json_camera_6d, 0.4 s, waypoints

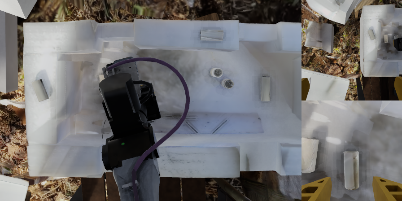R -41 -18 828, -5 -43 90, 97 -24 -6, 42. L -298 118 504, 1 -56 83, 100 -1 -2, 93. Camera 869, -3 10 -99
{"right": {"position": [-0.041, -0.018, 0.828], "rotation": [-0.240, -0.872, -0.426, 0.970, -0.237, -0.060], "gripper": 0.042}, "left": {"position": [-0.298, 0.118, 0.504], "rotation": [-0.018, -0.825, -0.564, 1.000, -0.009, -0.018], "gripper": 0.093}}

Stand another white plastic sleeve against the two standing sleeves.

{"right": {"position": [-0.042, -0.025, 0.855], "rotation": [-0.239, -0.873, -0.425, 0.970, -0.236, -0.060], "gripper": 0.042}, "left": {"position": [-0.298, 0.118, 0.504], "rotation": [-0.018, -0.825, -0.565, 1.000, -0.010, -0.018], "gripper": 0.093}}
